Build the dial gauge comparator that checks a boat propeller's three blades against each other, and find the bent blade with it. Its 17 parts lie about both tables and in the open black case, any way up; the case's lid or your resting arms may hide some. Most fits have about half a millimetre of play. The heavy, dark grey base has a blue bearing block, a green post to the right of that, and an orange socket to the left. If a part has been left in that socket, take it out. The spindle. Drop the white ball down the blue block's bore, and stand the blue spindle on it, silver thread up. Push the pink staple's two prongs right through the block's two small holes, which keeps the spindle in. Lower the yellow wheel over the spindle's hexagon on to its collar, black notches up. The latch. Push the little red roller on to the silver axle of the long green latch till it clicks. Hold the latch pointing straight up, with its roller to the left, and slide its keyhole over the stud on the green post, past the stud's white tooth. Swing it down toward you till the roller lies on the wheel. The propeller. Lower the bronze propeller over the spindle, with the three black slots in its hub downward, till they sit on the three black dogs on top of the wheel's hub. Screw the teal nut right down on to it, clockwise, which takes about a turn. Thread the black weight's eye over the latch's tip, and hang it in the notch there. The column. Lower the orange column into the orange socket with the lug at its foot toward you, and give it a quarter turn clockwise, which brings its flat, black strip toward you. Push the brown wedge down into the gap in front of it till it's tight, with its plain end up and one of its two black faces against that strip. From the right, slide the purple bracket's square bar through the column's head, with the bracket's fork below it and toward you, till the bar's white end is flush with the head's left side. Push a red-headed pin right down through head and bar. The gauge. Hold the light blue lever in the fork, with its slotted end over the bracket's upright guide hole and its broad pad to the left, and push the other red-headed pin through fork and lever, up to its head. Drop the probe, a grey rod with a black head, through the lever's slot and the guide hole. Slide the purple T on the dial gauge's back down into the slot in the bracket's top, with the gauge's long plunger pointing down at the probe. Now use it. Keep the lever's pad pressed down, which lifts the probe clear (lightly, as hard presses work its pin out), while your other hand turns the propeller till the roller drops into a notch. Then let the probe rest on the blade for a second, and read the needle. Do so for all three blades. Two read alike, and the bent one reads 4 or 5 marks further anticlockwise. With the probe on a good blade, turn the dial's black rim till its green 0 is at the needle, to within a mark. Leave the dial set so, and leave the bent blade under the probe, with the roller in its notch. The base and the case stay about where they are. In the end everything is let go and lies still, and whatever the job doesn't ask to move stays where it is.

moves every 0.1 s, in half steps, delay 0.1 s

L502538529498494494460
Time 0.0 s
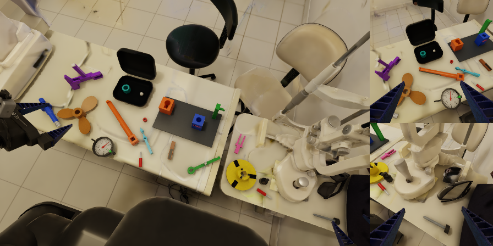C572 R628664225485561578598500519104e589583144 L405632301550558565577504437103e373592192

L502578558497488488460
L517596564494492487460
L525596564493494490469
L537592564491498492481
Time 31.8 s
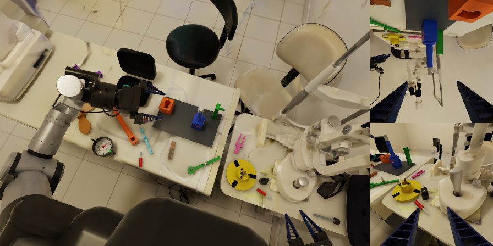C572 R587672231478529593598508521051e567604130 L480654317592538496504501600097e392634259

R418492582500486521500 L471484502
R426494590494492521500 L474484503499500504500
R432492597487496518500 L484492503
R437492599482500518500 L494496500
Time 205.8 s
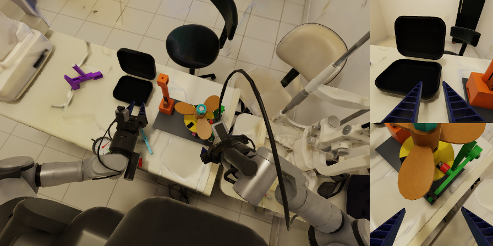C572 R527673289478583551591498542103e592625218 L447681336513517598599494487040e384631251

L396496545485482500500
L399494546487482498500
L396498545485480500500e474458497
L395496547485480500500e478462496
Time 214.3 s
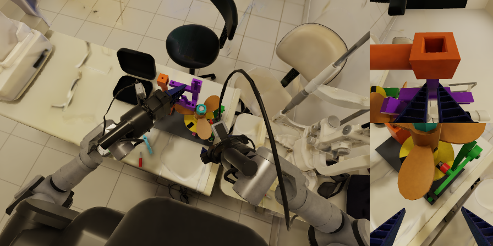C572 R527673289478583551591498542103e592625218 L500640330572500569500400500016e397647240

L494500502
L492498502
L492498502
L492498502
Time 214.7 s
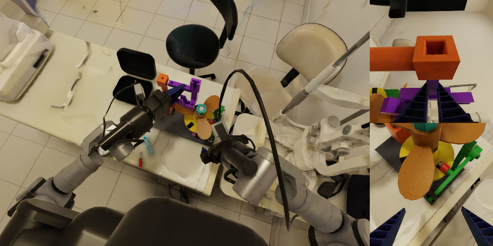C572 R527673289478583551591498542103e592625218 L499640331571500570500400500016e398648239

L494498502
L494498502
L492498502
L493500504
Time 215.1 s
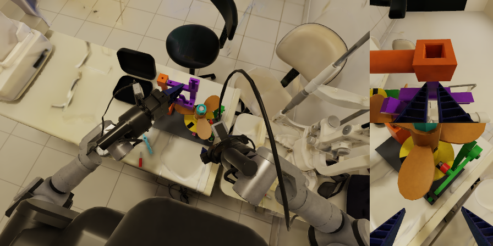C572 R527673289478583551591498542103e592625218 L498640331571500570500400500016e397647239

L493500504
L491500505
L493500504
L491502505
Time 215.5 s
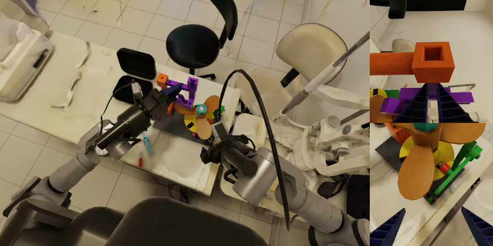C572 R527673289478583551591498542103e592625218 L497640331572500570500400500016e395646239

L490502503
L490502503
L492502502
L490502503
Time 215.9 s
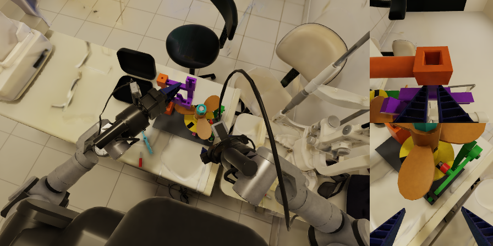C572 R527673289478583551591498542103e592625218 L495640332571500570500400500016e394646239

L492502502
L492502502
L492502502
L490502503
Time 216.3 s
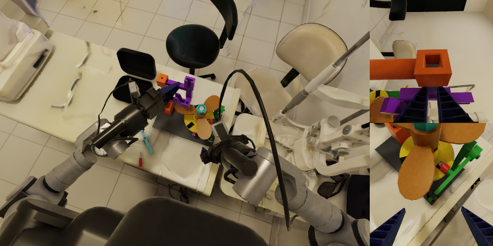C572 R527673289478583551591498542103e592625218 L494640332571500570500400500016e393645239

L490502503
L490502503
L494502502
L494502502
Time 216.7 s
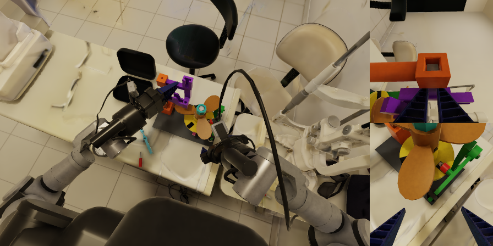C572 R527673289478583551591498542103e592625218 L493640332571500570500400500016e392644240

L492502502
L491502505
L491502505
L490502503
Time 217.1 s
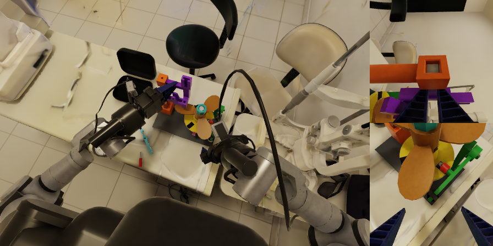C572 R527673289478583551591498542103e592625218 L492640333571500570500400500016e391643240

L492502502
L496502501
hold
hold
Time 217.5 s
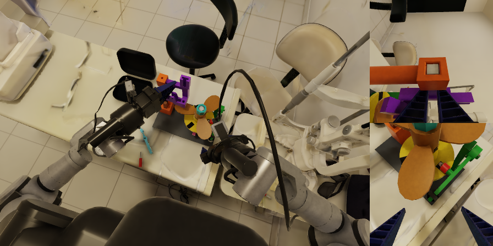C572 R527673289478583551591498542103e592625218 L491640333571500570500400500016e391643240

hold
L498502501498500501514
L498502501498500501513
L498500501500500500511
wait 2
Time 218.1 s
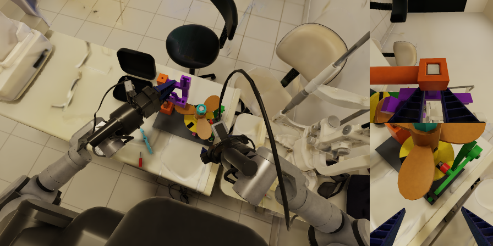C572 R527673289478583551591498542103e592625218 L491640333571500570500400500028e390642239

hold
L473502472
L446504445499502502500
L450518444491506513500
L468524455488510522500
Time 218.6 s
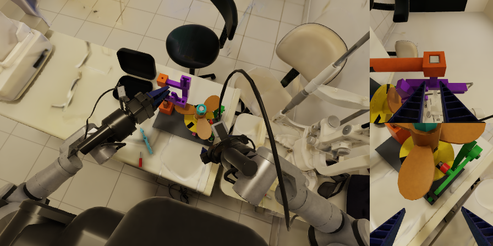C572 R527673289478583551591498542103e592625218 L484641327572503569502400502028e384637235

L476534455485514534509
L474542447482518539509
L472544446481520541505
L470546446479520542500
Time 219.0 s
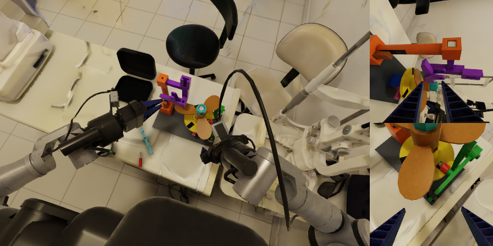C572 R527673289478583551591498542103e592625218 L478649317575528559526404513036e372616239

L472544446479518542500
L472546446481518541500e504380549
L471546444481520541500e519386551
L470546446481520541500
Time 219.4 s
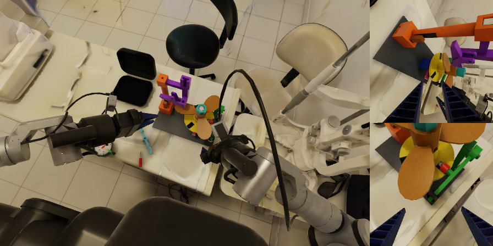C572 R527673289478583551591498542103e592625218 L472659306569558543555419521036e369590249

L470542448481520541500
L468542449480518539500
L473540450480520539500
L475540449480520539500
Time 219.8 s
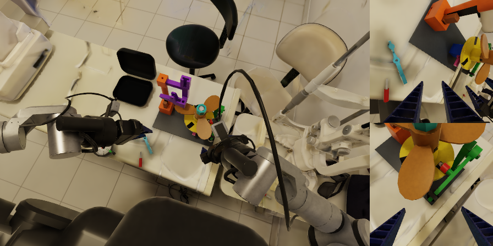C572 R527673289478583551591498542103e592625218 L465669294552582523579444523036e373581257

L478538452481518537500
L475538451480518537500
L475538451480520537500
L476538455481520537500
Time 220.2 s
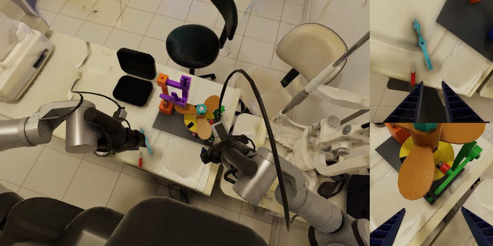C572 R527673289478583551591498542103e592625218 L458678283527596504594473518036e377597264

L481532462486516529500
L485526471488512524500e539550528
L488522479491508519500e533540522
L492518481492508515500
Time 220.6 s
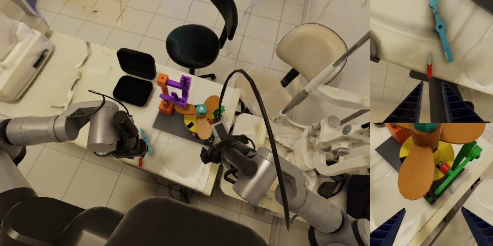C572 R527673289478583551591498542103e592625218 L453684275506599491599495510036e385608272

L495510491496504509500
hold
hold
hold
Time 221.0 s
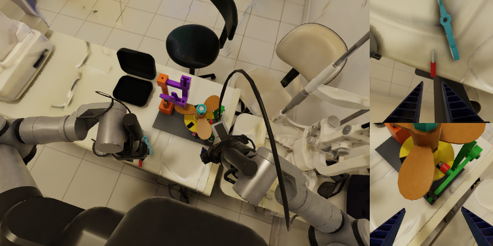C572 R527673289478583551591498542103e592625218 L452686273501599488600500508036e389611273

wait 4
L499522496
L500546494502502501500
L500550487
L500540487
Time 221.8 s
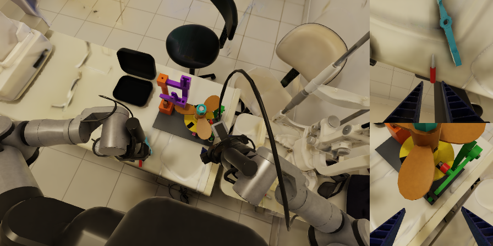C572 R527673289478583551591498542103e592625218 L453691273500600490600501507036e389614273

L498532492
L498528494
L499516496498500501465
L501506496498500501465
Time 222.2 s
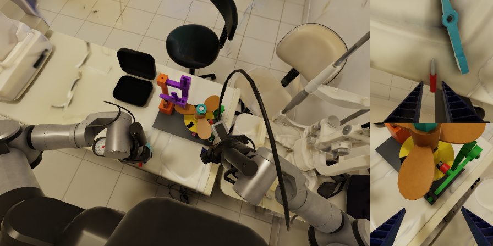C572 R527673289478583551591498542103e592625218 L453697272500599490600501507029e390617272

L501500498500500500478
L499500498500500500490
L499500498500500500490
L499500498500500500490
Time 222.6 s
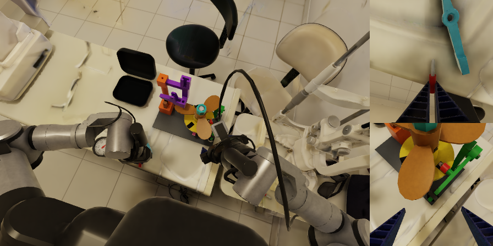C572 R527673289478583551591498542103e592625218 L453698272500599490600501507011e390617272

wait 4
L501462502498500499490
L501424504497498497490
L512422526496488487490
L516438535490480480490
L518446547484472475490
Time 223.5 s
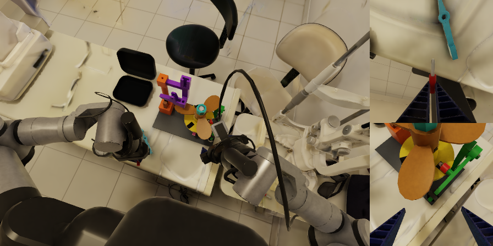C572 R527673289478583551591498542103e592625218 L454685273506599485599496512011e387610272

L521444552481468472490
L523444556481466470490
L523444556481466470490
L520446555481466470490
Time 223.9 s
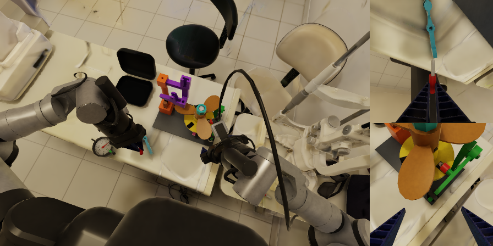C572 R527673289478583551591498542103e592625218 L459674282530592475591479535011e382604269

L520444555481466470490
L520444555481466470490
L520444555481466470490e497520488
L521444552481468470490e499526490
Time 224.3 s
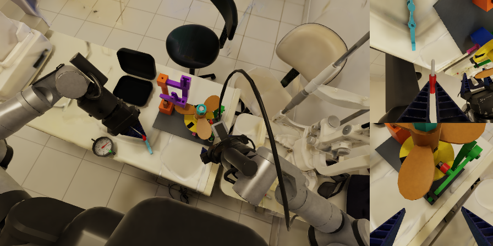C572 R527673289478583551591498542103e592625218 L463662292555579472575468559011e380604266

L521442550478468469490
L521442552478466469490
L522444554479466471490
L521444552481468470490
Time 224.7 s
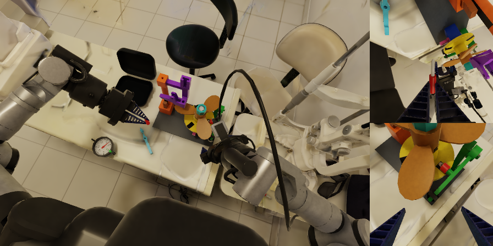C572 R527673289478583551591498542103e592625218 L468650302576560477551465579011e380608265

L519442553480468468490
L519442553478466469490
L519442553478466469490
L521442550480468468490
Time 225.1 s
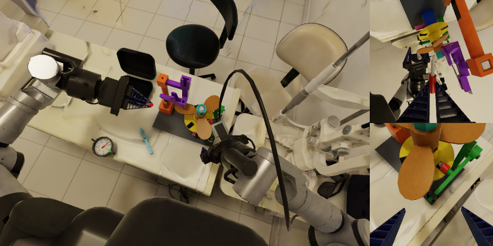C572 R527673289478583551591498542103e592625218 L472638313591539489523470592011e380613262

L519442551481468470490
L520442548481468470490
L520440548480468468490
L520442546480470468490
